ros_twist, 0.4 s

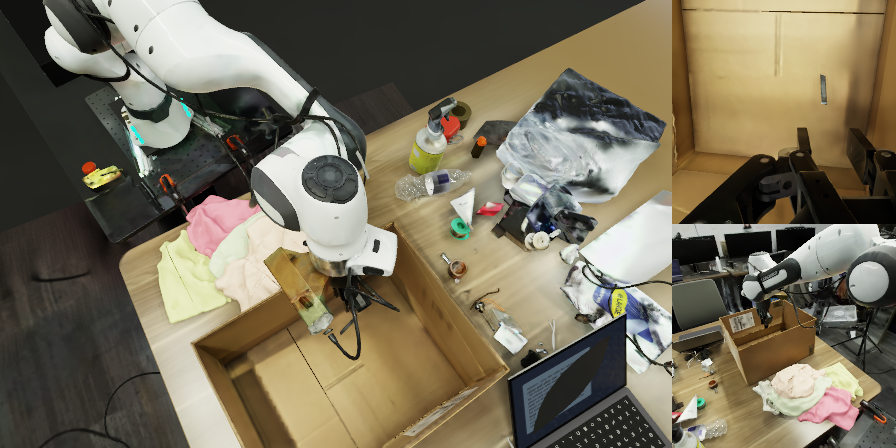R 754 42 286, 15 -3 -99, -98 9 -15, 29. Camera 931 -125 1059, -35 29 -89, 63 78 0

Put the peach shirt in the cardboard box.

twist: {linear: {x: 0.001, y: 0.002, z: 0.000}, angular: {x: 0.01, y: 0.00, z: 0.00}}
gripper: {position: 0.035}
